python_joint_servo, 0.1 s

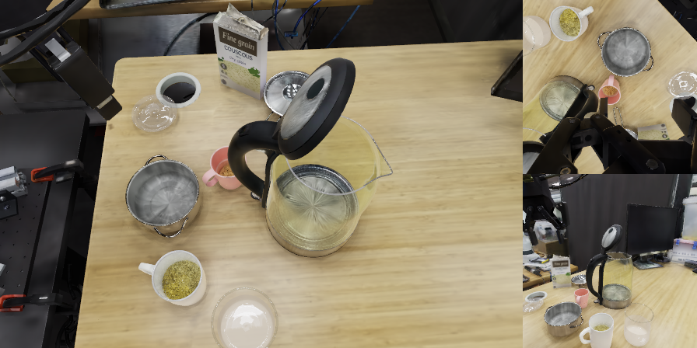R joints 16 -38 -10 -150 -8 122 -30, 389 30 299, 17 1 -99, -64 76 -10, 72. Camera 554 -244 623, 3 45 -89, 100 -6 0
arm.servo_j([0.272, -0.667, -0.176, -2.620, -0.133, 2.131, -0.529])
arm.gripper.move(0.072)

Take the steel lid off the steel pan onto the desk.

arm.servo_j([0.339, -0.508, -0.194, -2.508, -0.098, 2.161, -0.616])
arm.gripper.move(0.064)
